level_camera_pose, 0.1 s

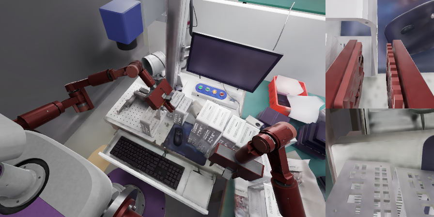R 260 662 147, -2 100 0, -87 -2 50, 92. L 48 662 466, 58 73 -35, -49 -2 -87, 11. Camera 789, 0 81 58, 100 0 0
R565666287498600500413498550092 L512665367558573465451498413011

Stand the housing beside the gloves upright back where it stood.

L509662368558573465450497413009
